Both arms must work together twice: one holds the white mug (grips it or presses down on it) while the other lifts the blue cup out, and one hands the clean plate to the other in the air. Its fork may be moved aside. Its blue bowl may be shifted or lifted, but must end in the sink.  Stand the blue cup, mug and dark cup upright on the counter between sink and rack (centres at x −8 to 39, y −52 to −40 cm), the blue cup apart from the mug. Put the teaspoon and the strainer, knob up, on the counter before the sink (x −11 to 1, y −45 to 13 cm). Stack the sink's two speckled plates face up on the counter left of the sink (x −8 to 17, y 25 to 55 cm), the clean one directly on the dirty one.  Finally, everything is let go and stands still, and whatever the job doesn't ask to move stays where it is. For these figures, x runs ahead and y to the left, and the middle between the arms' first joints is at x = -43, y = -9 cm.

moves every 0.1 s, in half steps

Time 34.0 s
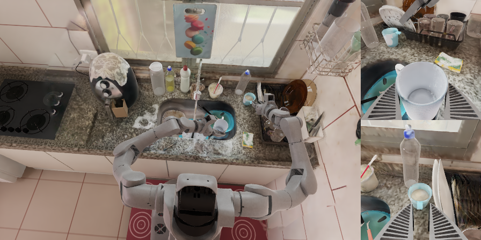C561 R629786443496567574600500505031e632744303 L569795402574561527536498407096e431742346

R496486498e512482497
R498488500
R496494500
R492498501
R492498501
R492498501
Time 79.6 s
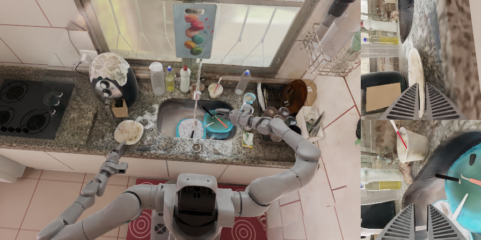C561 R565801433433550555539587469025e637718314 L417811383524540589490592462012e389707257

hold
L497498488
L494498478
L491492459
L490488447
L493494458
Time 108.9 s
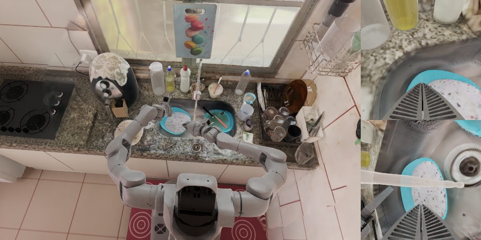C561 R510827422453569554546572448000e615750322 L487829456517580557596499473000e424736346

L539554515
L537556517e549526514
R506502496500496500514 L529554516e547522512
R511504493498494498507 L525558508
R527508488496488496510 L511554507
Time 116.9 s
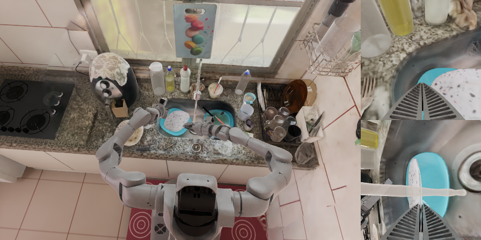C561 R511827420433560544550580467003e620746321 L481823452524577560590505457000e413733339

R499492508 L488474497506510502500
R500494506 L482472501506510504500
R500496504 L484474505506508504500
L490474507506508502500
L492476507506506500500
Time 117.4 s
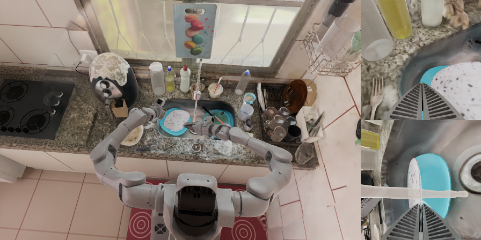C561 R511826421433560544550580467003e619746321 L478819451527575560586508450000e409729336

L497480508
L497484508504502502500
L498484506504504502500
L496482506504504502500
L496482506504504500500
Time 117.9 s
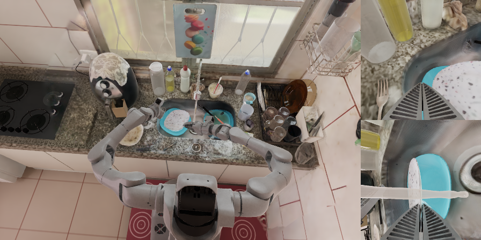C561 R511826421433560544550580467003e619746321 L476817451528575560585509448000e407728335

L498482506
L499486508
L503488508
L503488508
L503488508
L505488508
L505488508
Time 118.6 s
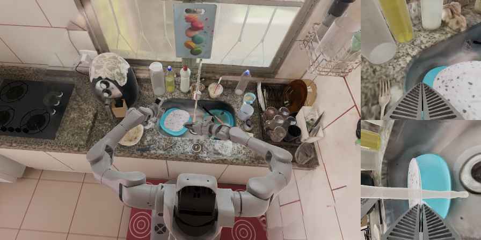C561 R511826421433560544550580467003e619746321 L476816451529574560585509448000e407727334

L503492508
L500494506
hold
hold
hold
L496496494502504504500
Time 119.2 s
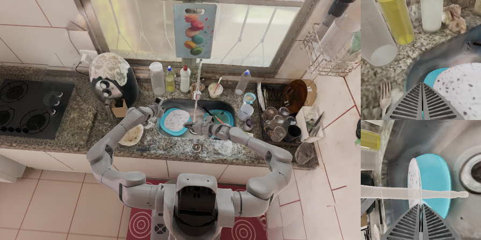C561 R511826421433560544550580467003e619746321 L476815452529574561584510447000e406726334

L489492487506508506500
L475488468511514509500
L462488453513518515500
L455486443513520517500
L455484441515520517500
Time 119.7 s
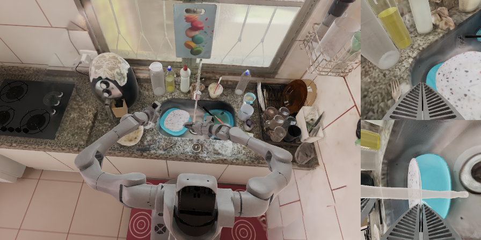C561 R511826421433560544550580467003e620746321 L470809444531569566574525438000e398719324

L455484439515518515500
L461482435513516515500
R498488498502500502497 L465480433513514513514e477436440
R496478496502502504497 L469478434515512511508e482462421
R495456490507506508497 L474502422509510511510
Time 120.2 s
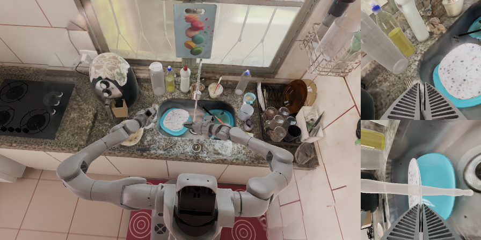C561 R510822421432557546548582469003e621745320 L463797435533560573564543436008e392707309

R495440486509508511497 L478524399505510510500e484518397
R499456486505506510497 L484530401503508508500e482536399
R496462480505504510497 L480526395503508508506e479554381
R488450471507506511497 L468526394503506508506e480560371
R483448465509506511497e519510456 L462530399501502508500e486554377
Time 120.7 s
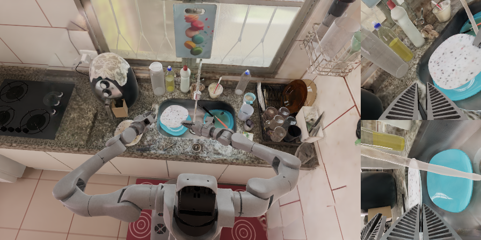C561 R507807416429546552538589473003e627744313 L461793423535555576556553436015e389713291

R481456459509504511497e514516453 L471536406498500504507e494538396
R476470446507504513497 L486516429502502502507
R474472446507504513497 L494500442504504504500
R474466448507504511497 L495496440508508505509
R474464448509504511497 L497490436513510507508
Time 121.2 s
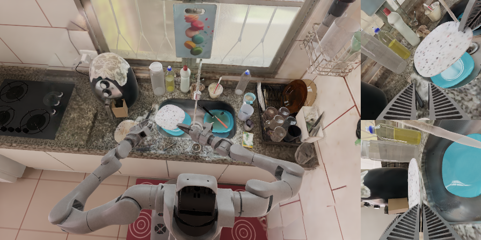C561 R499795405425533558526594479003e629747303 L457791408535551579550561438027e388717271

R481476461507504510497 L498500446506508506500
R490492471502502506497 L502502452511512509500
R492492477502502504497 L506492453519516517500
R495498484 L511498457521518518500
R499504492 L515502467522520520500
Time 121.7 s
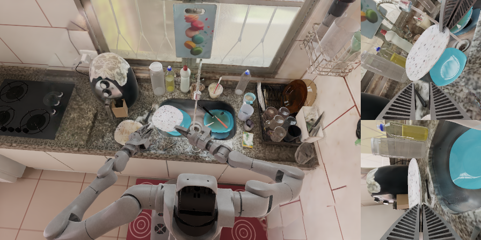C561 R497791400425528560521596481003e630748299 L459788398540542581532577444029e389714260

R502506496 L516508471520520521500
R500506496 L516506473520520521500
R502506496 L518506475522520520500
R500506496 L518506475522520520500
R500502498 L516504475519520519500
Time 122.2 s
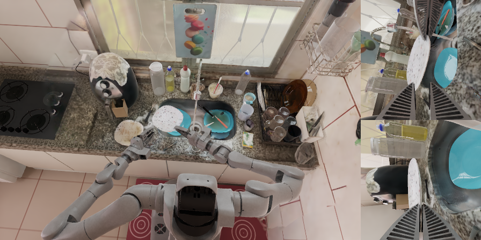C561 R497792400425528560521596481003e630748299 L463788393547534581507591459029e389712259

L514504479515516517500
L511506483511512513500
L509504485511510509500
L507504487509510509500
L507504489509508509500
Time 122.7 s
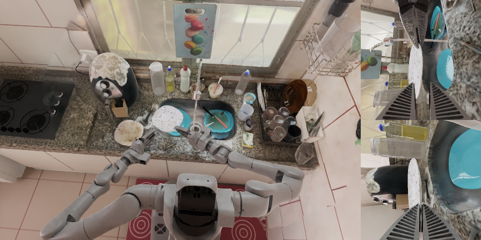C561 R497792400425528560521596482003e630748299 L465787389552530580492595469029e389711260

L507502489509508507500
L503504492504504504500
L504504494502504504500
L504502494504506506500
L502502494504504504500
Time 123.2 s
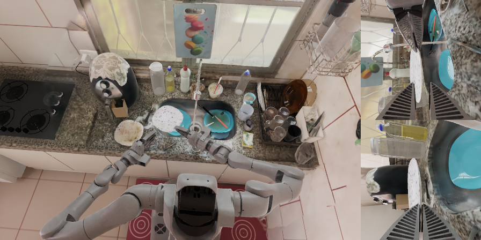C561 R497792400425528560521596481003e630748299 L467787388555529579486596475029e389710260

L500502498e502506494
L500504498
hold
hold
hold
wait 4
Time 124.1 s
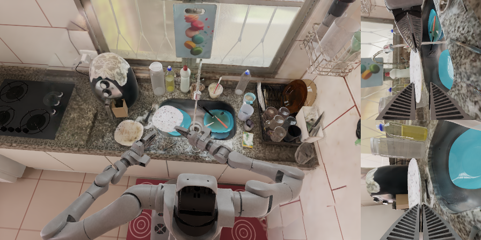C561 R497792400425528560521596481003e630748299 L467788388555528579486596475029e389711260

L504502506
L509504513
L514508529
L517508535502500502500
L514502531
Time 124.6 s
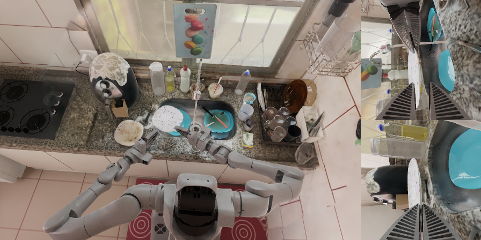C561 R497792400425528560521596481003e630748299 L470790392555529579485596475029e388714265

L512500527
L512502525
L510502521
L507500517
L505500516
